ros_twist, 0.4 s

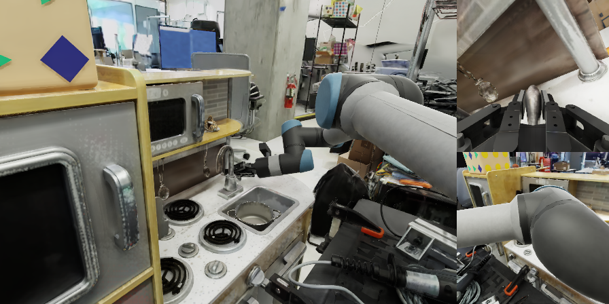R 801 -281 119, 85 43 -31, 17 -77 -61, 20. Camera 229 398 548, 61 -71 -36, -75 -66 4

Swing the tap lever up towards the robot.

twist: {linear: {x: -0.007, y: -0.001, z: 0.017}, angular: {x: -0.21, y: -0.20, z: 0.10}}
gripper: {position: 0.000}
